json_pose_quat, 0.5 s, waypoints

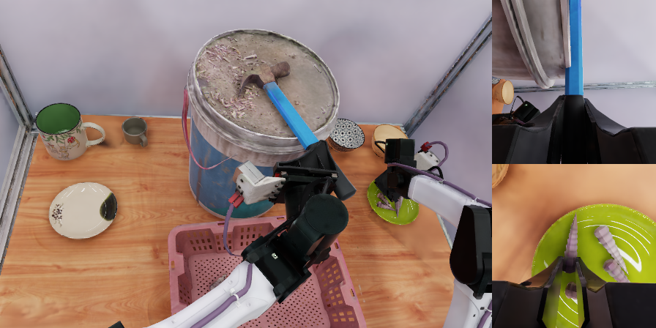R 507 -410 24, 44 -57 -69, -84 -54 -9, 14. L 378 -53 371, 100 -8 3, -3 -3 100, 21. Camera 6 193 867, 56 -19 -81, -10 -98 16
{"right": {"position": [0.507, -0.410, 0.024], "rotation": [0.152, 0.798, -0.457, 0.363], "gripper": 0.014}, "left": {"position": [0.378, -0.053, 0.371], "rotation": [0.518, 0.520, 0.464, 0.496], "gripper": 0.021}}

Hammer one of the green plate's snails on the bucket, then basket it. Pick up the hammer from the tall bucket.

{"right": {"position": [0.498, -0.399, 0.074], "rotation": [0.101, 0.807, -0.465, 0.350], "gripper": 0.000}, "left": {"position": [0.368, -0.047, 0.411], "rotation": [0.469, 0.596, 0.399, 0.515], "gripper": 0.000}}
